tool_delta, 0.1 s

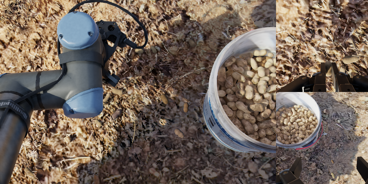R 395 500 6, 1 88 47, 100 -2 0, 88. L -140 905 280, 0 100 0, 83 0 -56, 12. Camera 953, -4 97 26, 100 4 0

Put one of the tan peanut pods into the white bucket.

L501501497500500500499
